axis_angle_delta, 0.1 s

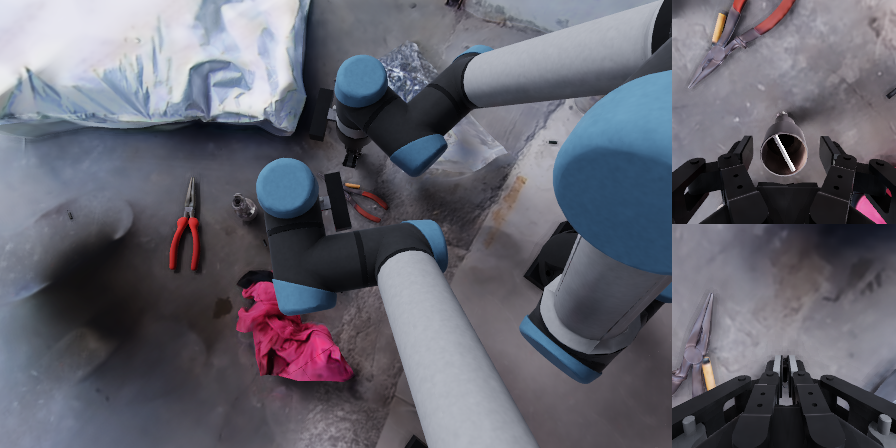R 492 -196 21, -1 0 -100, 43 -90 0, 5. L 464 2 81, 0 0 -100, -76 65 0, 60. Camera 334 71 860, 11 -14 -98, -79 -61 0

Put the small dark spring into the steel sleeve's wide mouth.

right position: -0.2 0.7 3.0; rotation: 0.33 -0.60 0.73 3.6; gripper: 0.0
left position: -0.1 0.7 2.9; rotation: -0.67 -0.73 -0.11 0.2; gripper: 6.0
